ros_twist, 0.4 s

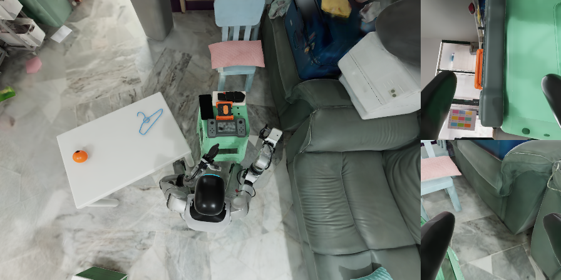R 411 -301 659, 89 -36 -28, -37 -93 1, 78. L 295 -16 606, 84 -54 7, 5 -5 -100, 77. Camera 1 0 1549, 34 3 -94, 11 -99 1

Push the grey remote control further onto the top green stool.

finished: true
